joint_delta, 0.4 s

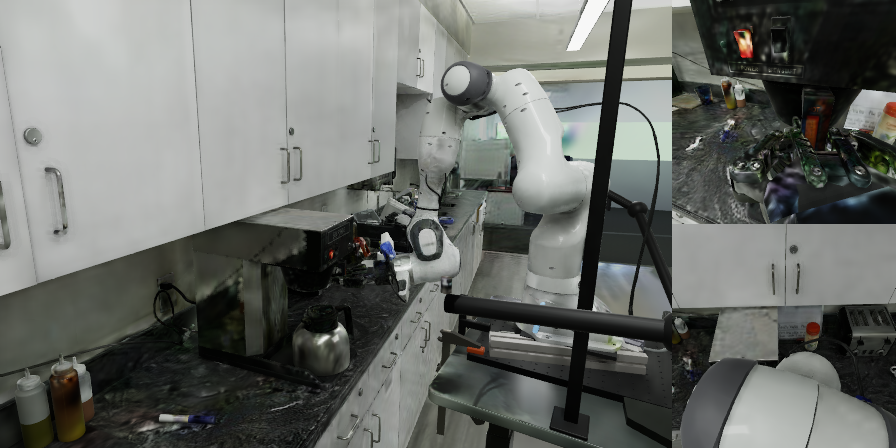R joints -27 34 19 -147 145 107 -10, 542 81 276, 89 42 -17, 43 -90 0, 27. Camera -89 1089 699, 52 -83 -22, -85 -53 0

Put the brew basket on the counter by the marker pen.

R445476395488178477571473
